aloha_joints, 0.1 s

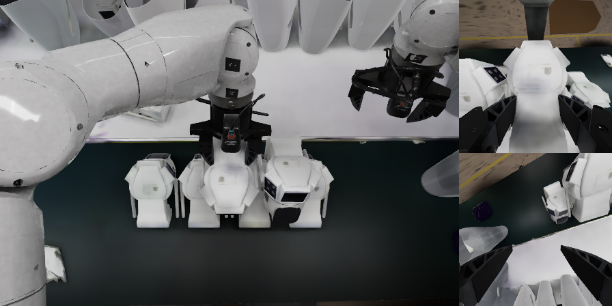R joints 38 -50 -53 -82 19 -45 76, 450 -303 284, -10 -12 -99, 33 93 -14, 90. L joints -19 -89 42 -67 -48 -46 -78, 363 -2 210, -44 1 -90, 0 100 1, 65. Camera 156 -1 851, 34 0 -94, 0 -100 0
[-0.340, -1.551, 0.728, -1.166, -0.834, -0.805, -1.360, 0.72, 0.666, -0.866, -0.929, -1.439, 0.333, -0.785, 1.327, 1.00]

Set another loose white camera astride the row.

[-0.327, -1.584, 0.767, -1.113, -0.856, -0.843, -1.350, 0.27, 0.666, -0.866, -0.929, -1.439, 0.333, -0.785, 1.327, 0.99]
